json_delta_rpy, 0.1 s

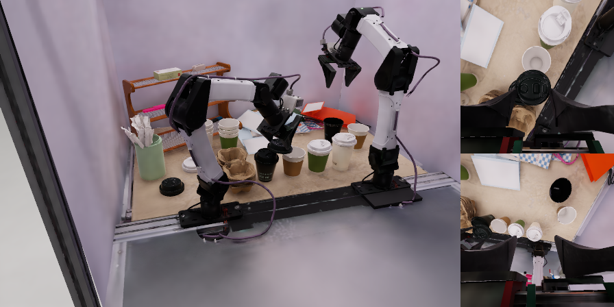R 295 -258 308, 32 12 -94, 15 -99 -7, 85. L 152 23 165, 27 -58 -77, -90 -44 1, 74. Camera -779 419 675, 85 -20 -49, -23 -97 -1

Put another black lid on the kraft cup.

{"left": {"position": {"x": -0.3, "y": 0.3, "z": -0.3}, "rotation": {"roll": 0.1, "pitch": 0.0, "yaw": -0.3}, "grip": 0.84}}
